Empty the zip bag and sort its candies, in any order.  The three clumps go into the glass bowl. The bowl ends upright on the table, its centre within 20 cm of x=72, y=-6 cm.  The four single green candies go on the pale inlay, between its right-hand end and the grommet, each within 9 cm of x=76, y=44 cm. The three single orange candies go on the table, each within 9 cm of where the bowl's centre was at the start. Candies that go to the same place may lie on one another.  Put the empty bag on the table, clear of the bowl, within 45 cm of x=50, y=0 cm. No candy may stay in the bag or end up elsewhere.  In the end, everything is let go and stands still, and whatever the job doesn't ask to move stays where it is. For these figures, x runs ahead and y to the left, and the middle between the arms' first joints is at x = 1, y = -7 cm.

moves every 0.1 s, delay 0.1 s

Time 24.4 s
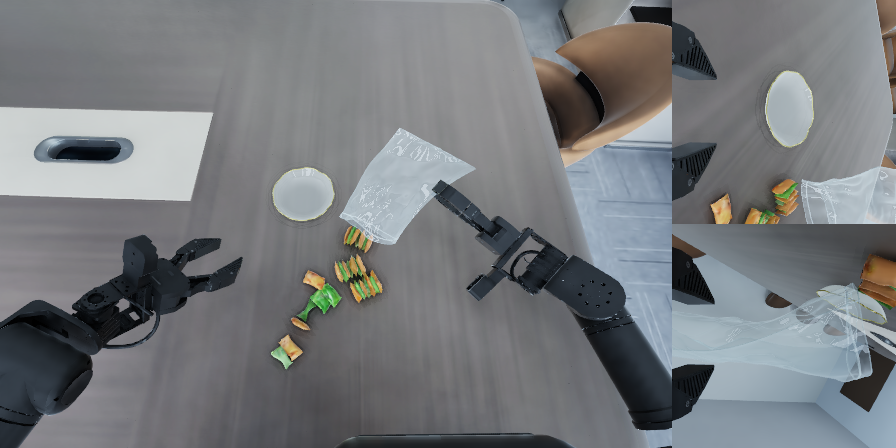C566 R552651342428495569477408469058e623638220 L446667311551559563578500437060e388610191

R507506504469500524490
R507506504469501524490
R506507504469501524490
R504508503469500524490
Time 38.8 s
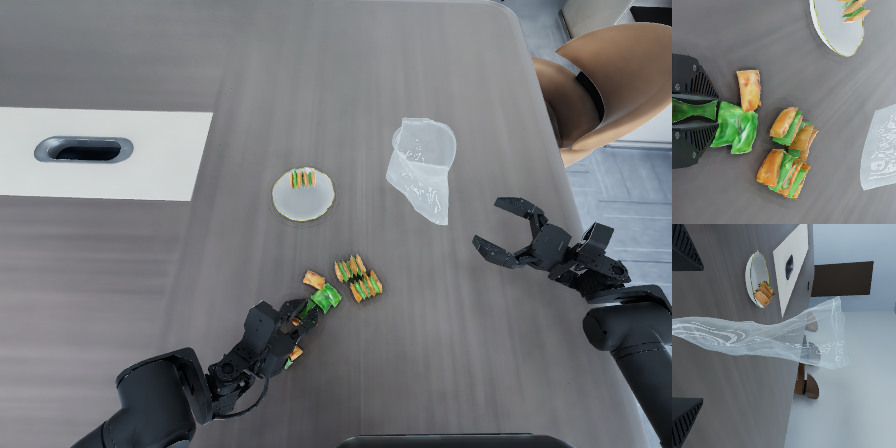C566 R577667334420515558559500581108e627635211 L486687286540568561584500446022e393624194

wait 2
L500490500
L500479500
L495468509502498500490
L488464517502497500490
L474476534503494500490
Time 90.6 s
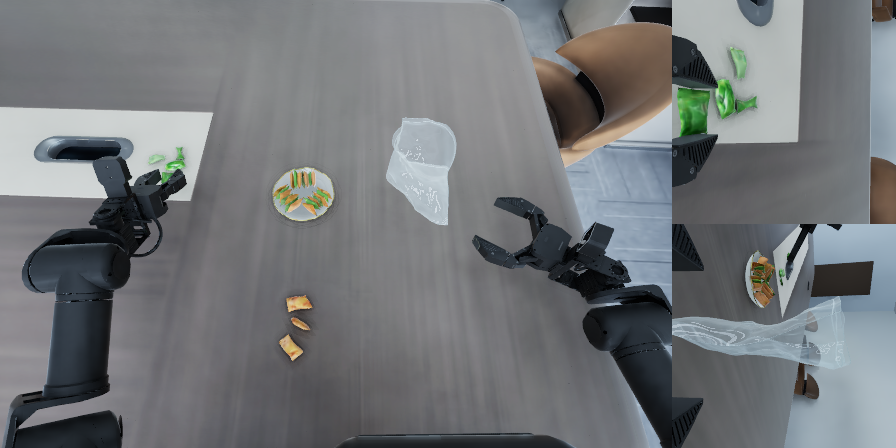C566 R577667334420515558559500581108e627635211 L395675367491555583600502509044e410639229

L455503537503489499490
L474515522501493498490
L488524510500496499490
L497523502
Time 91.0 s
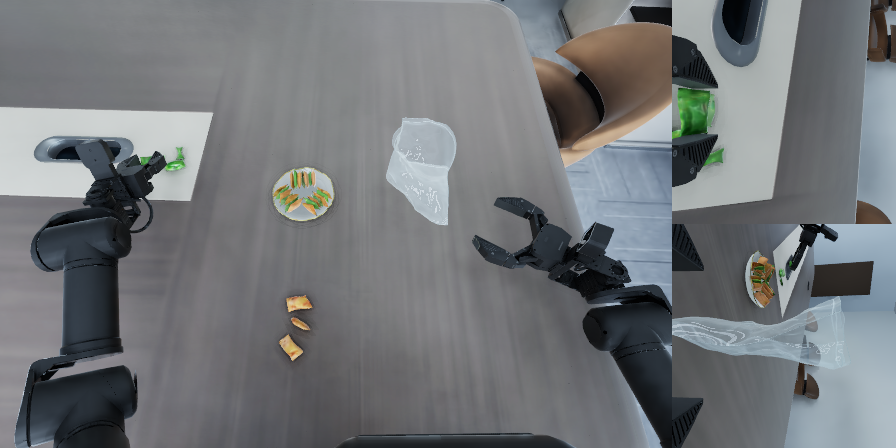C566 R577667334420516558559500581108e627635211 L380678379481553583597501522044e414635243

L499516500
L499506500500500500514
L500502500500500499514
L500499500500500499512
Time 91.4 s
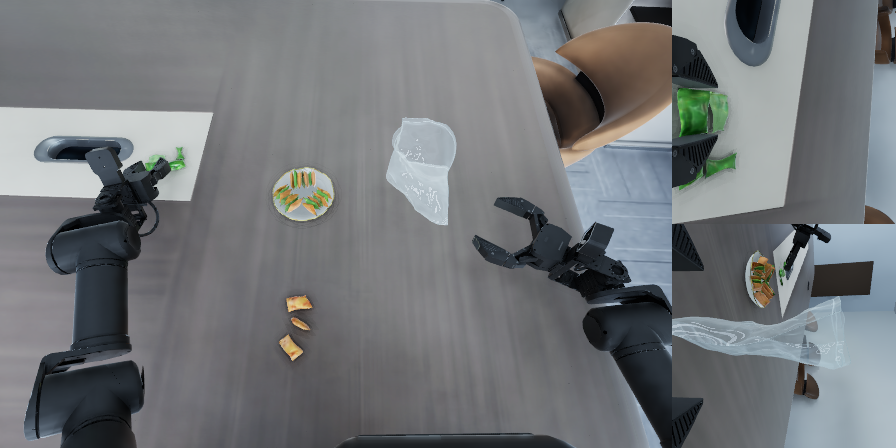C566 R577667334420516558559500581108e627635211 L379684379480553582597501523048e416636244

L499500500500500500506
hold
hold
hold
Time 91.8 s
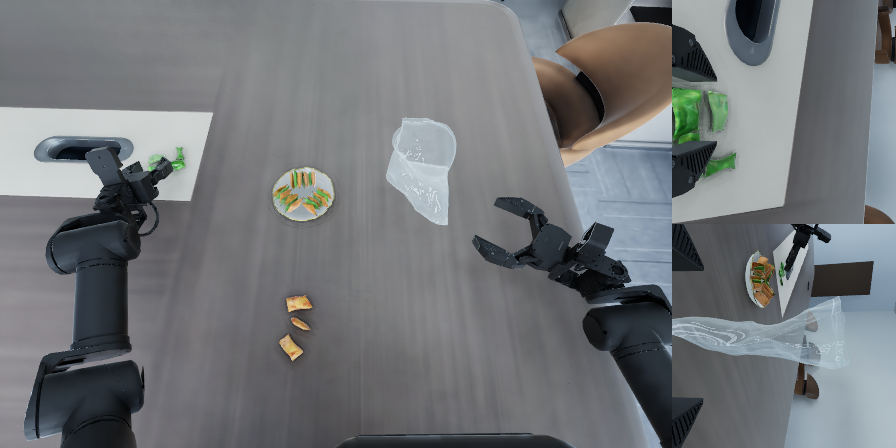C566 R577667334420516558559500581108e627635211 L379684379480553582597501523057e416635244

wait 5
L500490500
L500480500
L501466492501500500513
L503460483501500500513
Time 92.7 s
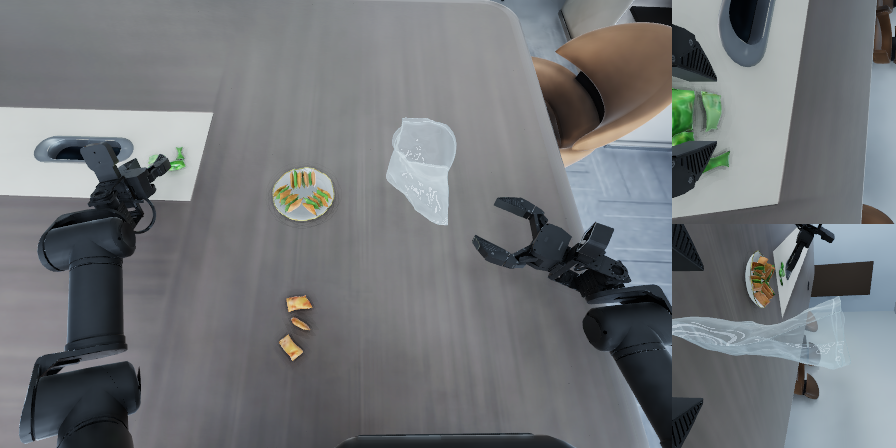C566 R577667334420516558559500581108e627635211 L380679379480554582597500523058e414635242

L506465469501500500536
L510472458501500500530
L508483462500501501533
L505487473500501501520
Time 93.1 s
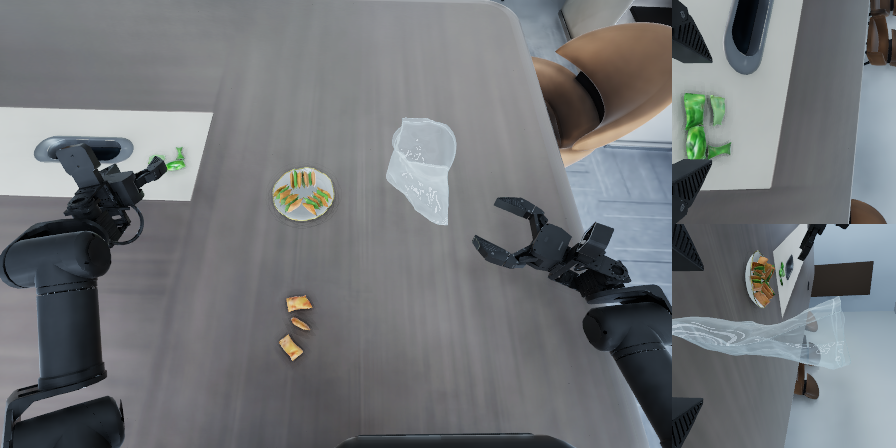C566 R577667334420516558559500581108e627635211 L383666366481553582597500523092e410638231

L501493487500500501512
L500498496500500500505
hold
hold
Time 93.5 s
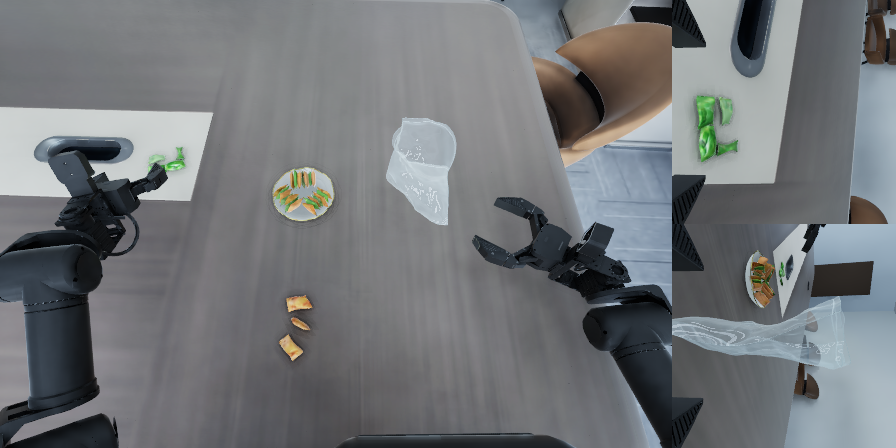C566 R577667334420516558559500581108e627635211 L384664361481553582597500523108e408640225

hold
hold
hold
hold
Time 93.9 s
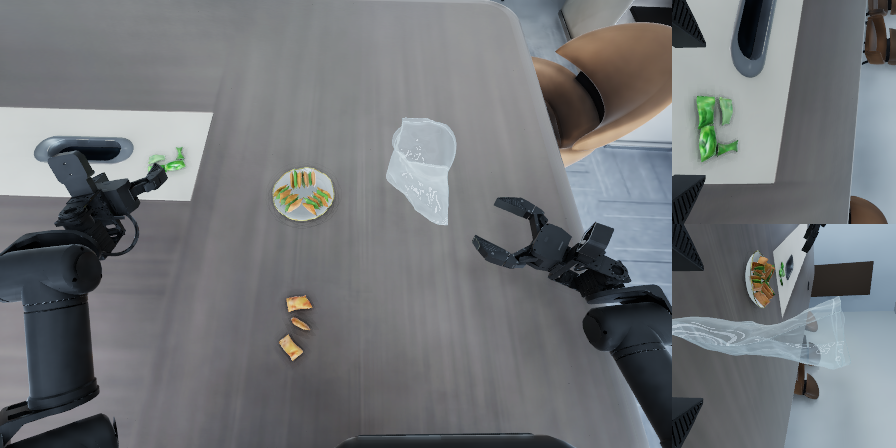C566 R577667334420516558559500581108e627635211 L384664361481553582597500523108e408639225

hold
hold
hold
hold
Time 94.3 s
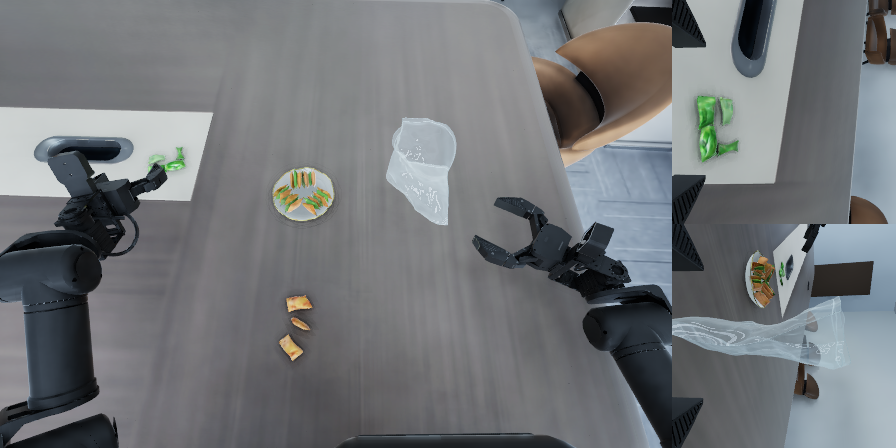C566 R577667334420516558559500581108e627635211 L384664361481553582597500523108e408640225

hold
hold
hold
hold
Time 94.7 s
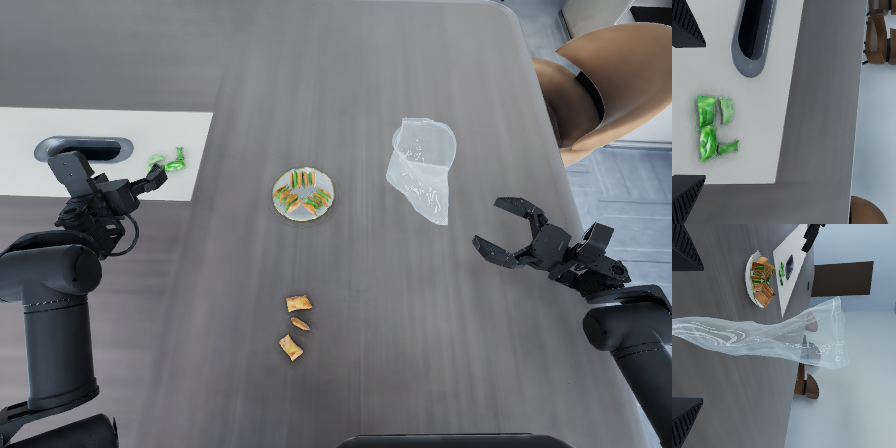C566 R577667334420516558559500581108e627635211 L384664361481553582597500523108e408640225

done
